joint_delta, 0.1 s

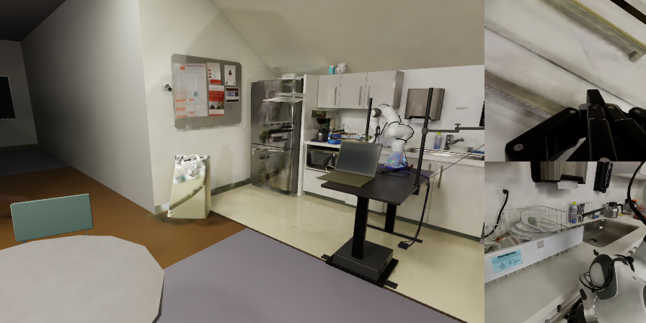R joints 61 41 -8 -120 -101 157 123, 381 430 -140, 58 4 -81, -41 88 -25, 0. Camera -3007 -694 587, 71 67 -23, 69 -73 0

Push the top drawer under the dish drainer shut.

R522503512486490477534499
